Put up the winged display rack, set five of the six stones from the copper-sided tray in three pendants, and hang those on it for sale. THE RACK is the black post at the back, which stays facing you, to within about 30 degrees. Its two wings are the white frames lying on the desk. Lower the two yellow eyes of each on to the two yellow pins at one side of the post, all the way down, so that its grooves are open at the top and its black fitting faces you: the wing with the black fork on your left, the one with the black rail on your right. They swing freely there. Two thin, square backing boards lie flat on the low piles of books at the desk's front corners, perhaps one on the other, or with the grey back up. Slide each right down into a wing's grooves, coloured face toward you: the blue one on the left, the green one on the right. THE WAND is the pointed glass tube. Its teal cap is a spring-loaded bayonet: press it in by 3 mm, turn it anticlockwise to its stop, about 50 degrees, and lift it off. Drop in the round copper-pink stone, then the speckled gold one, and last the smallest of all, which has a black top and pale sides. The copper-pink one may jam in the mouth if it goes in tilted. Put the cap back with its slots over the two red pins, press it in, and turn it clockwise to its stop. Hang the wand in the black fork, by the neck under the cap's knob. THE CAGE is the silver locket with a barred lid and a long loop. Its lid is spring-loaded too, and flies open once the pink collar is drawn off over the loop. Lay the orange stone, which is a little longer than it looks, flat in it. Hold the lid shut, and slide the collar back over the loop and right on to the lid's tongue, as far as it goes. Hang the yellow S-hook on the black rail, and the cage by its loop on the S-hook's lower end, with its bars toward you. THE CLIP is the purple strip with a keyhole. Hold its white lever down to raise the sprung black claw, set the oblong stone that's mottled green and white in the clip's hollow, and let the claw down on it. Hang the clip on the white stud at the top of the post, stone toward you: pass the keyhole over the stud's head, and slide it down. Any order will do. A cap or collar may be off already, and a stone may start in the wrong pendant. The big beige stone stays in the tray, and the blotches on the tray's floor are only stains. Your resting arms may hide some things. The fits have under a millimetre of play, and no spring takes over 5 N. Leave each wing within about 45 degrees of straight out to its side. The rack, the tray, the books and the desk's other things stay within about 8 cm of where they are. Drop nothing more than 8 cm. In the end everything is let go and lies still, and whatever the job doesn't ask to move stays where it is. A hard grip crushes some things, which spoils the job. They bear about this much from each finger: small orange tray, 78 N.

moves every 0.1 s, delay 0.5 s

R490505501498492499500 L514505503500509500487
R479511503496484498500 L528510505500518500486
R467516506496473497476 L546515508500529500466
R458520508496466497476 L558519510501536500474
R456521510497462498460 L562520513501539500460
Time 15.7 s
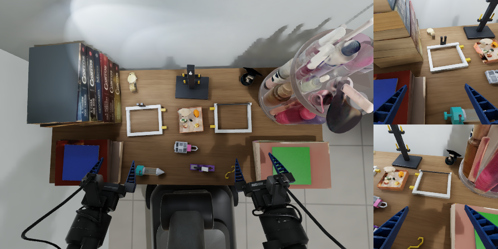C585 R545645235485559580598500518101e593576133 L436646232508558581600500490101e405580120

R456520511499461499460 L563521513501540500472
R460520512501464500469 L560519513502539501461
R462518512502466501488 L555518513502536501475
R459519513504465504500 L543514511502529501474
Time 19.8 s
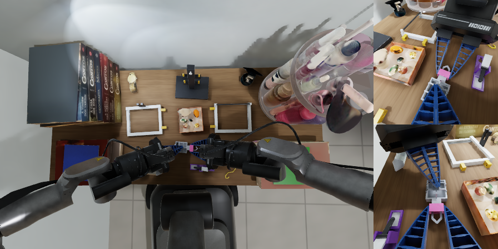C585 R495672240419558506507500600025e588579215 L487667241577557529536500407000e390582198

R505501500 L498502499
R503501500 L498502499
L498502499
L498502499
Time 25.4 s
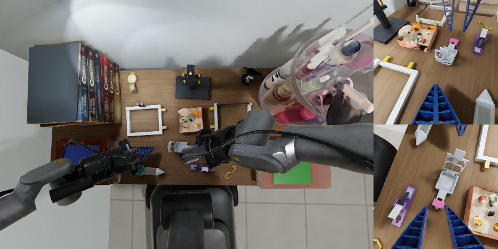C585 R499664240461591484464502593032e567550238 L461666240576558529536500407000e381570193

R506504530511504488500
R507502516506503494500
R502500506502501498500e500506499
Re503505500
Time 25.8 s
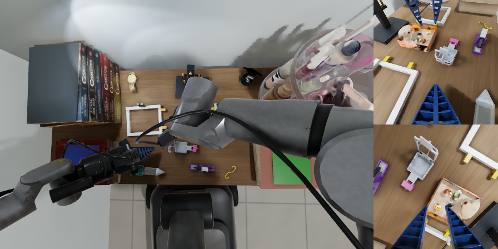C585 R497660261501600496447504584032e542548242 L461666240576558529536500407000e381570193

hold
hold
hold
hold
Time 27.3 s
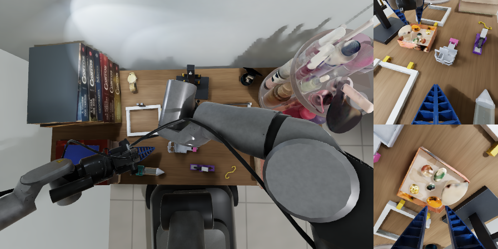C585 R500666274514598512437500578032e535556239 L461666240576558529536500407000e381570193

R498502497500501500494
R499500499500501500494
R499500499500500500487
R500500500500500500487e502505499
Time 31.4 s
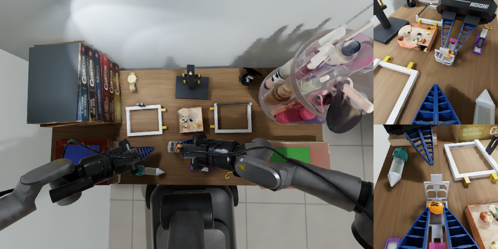C585 R484670241424564506507499600022e585584213 L461666240576558529536500407000e381570193

hold
R500500500500501500514
R500500500500500500507
hold
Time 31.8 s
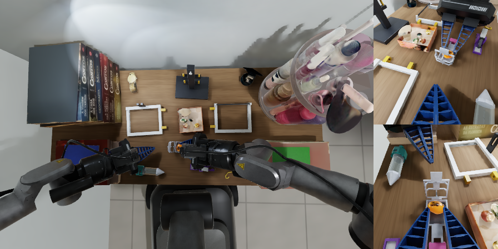C585 R484671241424564506507500600022e585585212 L461666240576558529536500407000e381570193

hold
hold
hold
hold
hold
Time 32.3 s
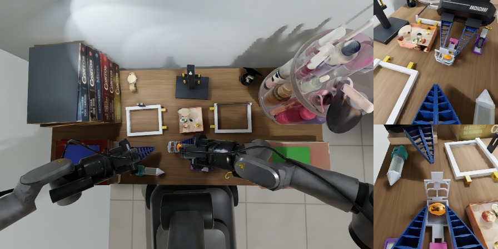C585 R484671240424564506507500600031e585585212 L461666240576558529536500407000e381570193

R502494499 L521505503
R505488499 L541510507
R509478500 L532505505
R512471500 L510501503
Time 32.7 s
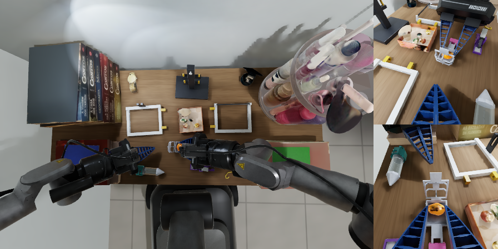C585 R484671241424564506507500600030e585584212 L461666240576558529536500407000e381571193

R522473500501500503500 L498501502
R532478499501500505500
R535507498499501505500
R530529498500501505500
R520534499498503503500
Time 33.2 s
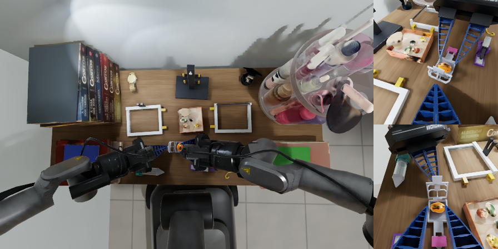C585 R486665240424564506508501600030e589581212 L472668241577557529535499406000e385576196

R512527499498503502500
R503512501
R502504500
hold
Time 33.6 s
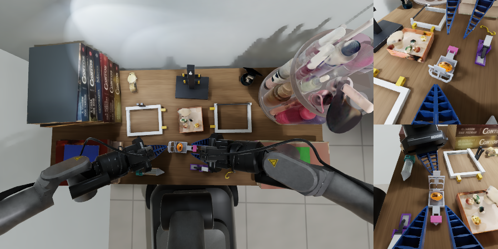C585 R498661240420559505505498600030e596580204 L472668241577557529536499407000e385576196

hold
hold
hold
hold
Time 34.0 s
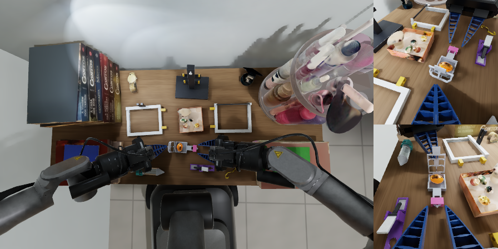C585 R502670239418558506507500600030e594588196 L472668241577557529536500407000e385576196

hold
R497502501 L505498500
R495503501 L510496499
R494504501 L513493498
R494505501 L514493498
R494505500 L514493499
R494505500 L515494499
R496504500 L516495498
R497503501 L516495498
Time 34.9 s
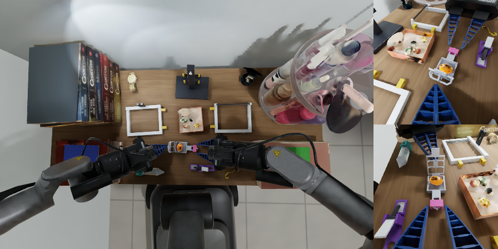C585 R501671239418557506508500600030e593588197 L473667242576558529536500407000e385576196

R498502501500499500471 L511497499
R499502500500499500471 L505498499
R499501500500500500476 L502500499
R499501500500500499476
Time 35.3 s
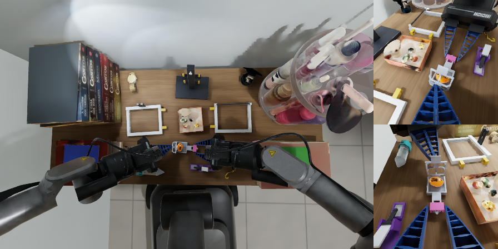C585 R499672239418557506508500600030e591590197 L478665242576558529536500407000e386576197

R499501500500500499476
L502500499
hold
hold
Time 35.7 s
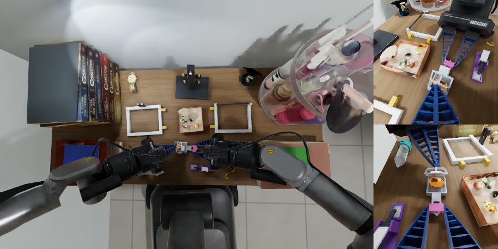C585 R498673240418557506507500600025e590590198 L481664241576558529536500407000e387577198

R500500500 L503501499
L505502499
R500499500 L505502499
L504502499
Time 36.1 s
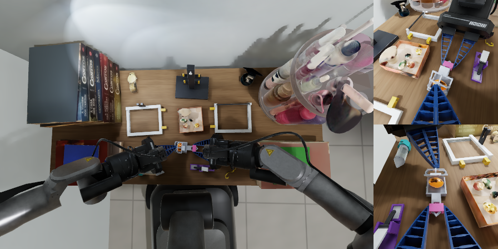C585 R498673240418557506507500600025e590590198 L482664241576558529536500407000e387577198

R500499500 L504502499
R500499500 L504502499
R500499501 L503503499
R499499501 L503504499
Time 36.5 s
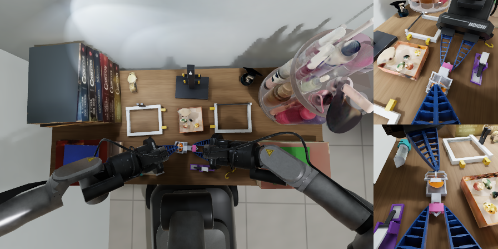C585 R498673240418557506507500600025e590590198 L483664241577557529536500407000e387577198

L503504499
L503504499
L502504499
L501504499
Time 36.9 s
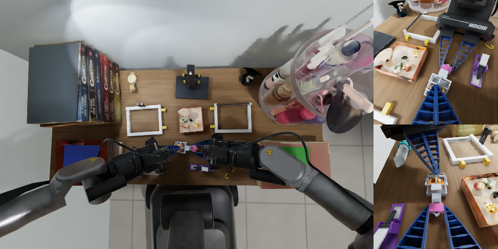C585 R498673240418558506507500600025e591590198 L485665241577557529536499407000e388579198

L501505500
L501505500
L501503499
L499502498
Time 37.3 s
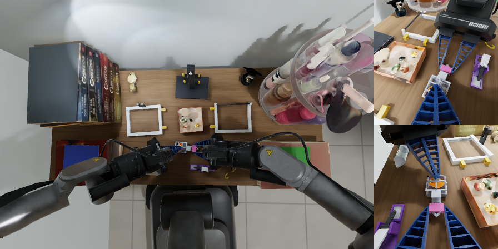C585 R498673240418558505507500600025e591590198 L486666241577557529536499407000e389580198

L499502498
L499502498
L499502499
L499502499
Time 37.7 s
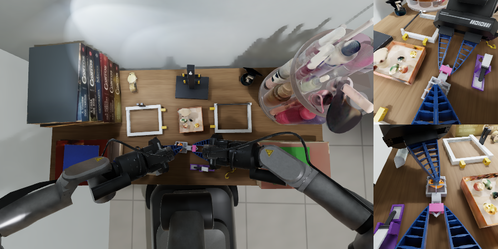C585 R498673240418558505507500600025e591590198 L487667241577557529536499407000e390581198

L499502499
L499502499
L499502499
L499502499
L499502499
L499502499
L499502499
R498499500501501501490 L499502499
R497498500 L499502499
R496497500 L499502499
R495498500 L499502499
R495500500 L499502499
R495500500 L499502499
R495500500 L499502499
R495500500 L499502499
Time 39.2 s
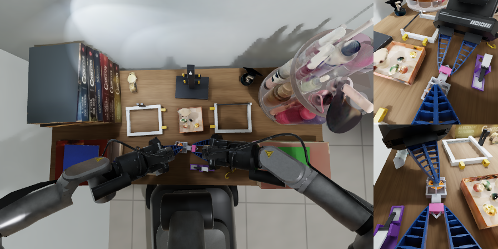C585 R497672240418557507508499600025e591590198 L487667241577557529536500407000e390581198

R495500500 L499502499
R496500500 L499502499
R496500500 L499502499
R496500500 L499502499
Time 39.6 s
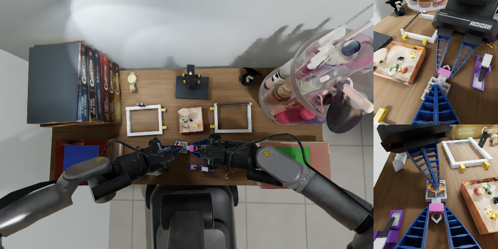C585 R495672240418557507508499600025e590590198 L487667241577557529536500407000e390581198

R495500500 L499502499
R497500500 L499502499
L499502499
L499502499
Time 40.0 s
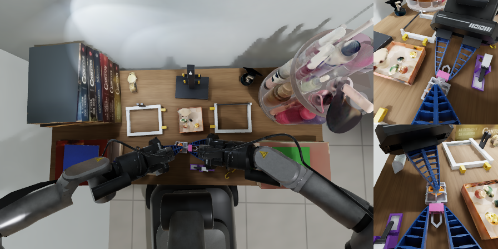C585 R494672240418557507508499600025e589590199 L487667241577557529536500407000e390581198

L499502499
L499502499
L499502499
L499502499
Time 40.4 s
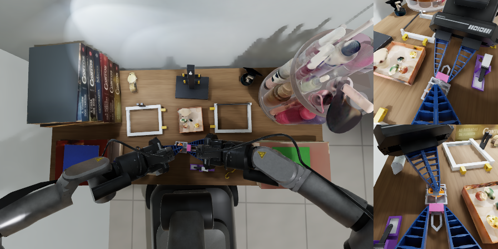C585 R493672240418557507508499600025e589591200 L487667241577557529536500407000e390581198

L499501499
L499502499
L499502499
L499502499
L499502499
L499502499
L499501499
R499500500500501500514 L499502499
R499500500500501500510 L499502499
R499500499500500501508 L499502499
L499502499
L499502499
L499502499
L499502499
L499502499
L499502499
